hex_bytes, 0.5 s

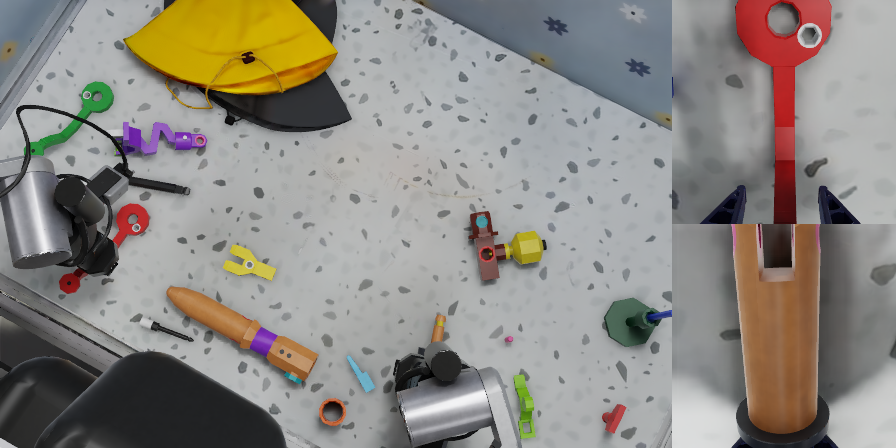R 140 1302 26, 1 99 10, -98 -1 20, 22. L -355 1258 189, 1 100 0, 83 -1 -56, 38. Camera 1317, 0 98 18, 100 0 0

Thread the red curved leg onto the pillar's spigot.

800800800800800800FFF80B80592B800800800A33
